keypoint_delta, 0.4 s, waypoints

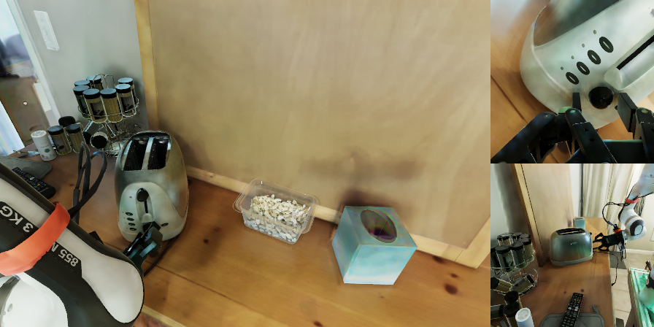R -191 488 394, 6 25 97, 74 -66 12, 42. Camera 549, 3 59 81, 100 -5 0

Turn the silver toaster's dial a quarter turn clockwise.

R498497501498504498505499500
